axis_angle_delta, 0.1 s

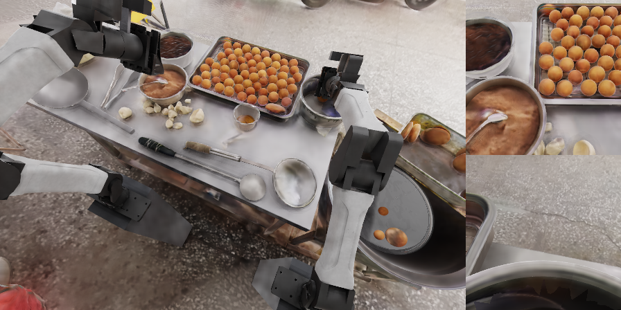R 660 -164 327, 80 17 -58, 21 -98 1, 45. L 331 312 524, 74 2 -67, 3 -100 -1, 42. Camera -13 -90 946, 41 19 -89, 42 -91 0

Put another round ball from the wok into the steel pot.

right position: -0.9 -0.3 3.0
left position: 0.0 0.0 0.0; rotation: 0.01 -1.00 0.07 0.1; gripper: 4.2
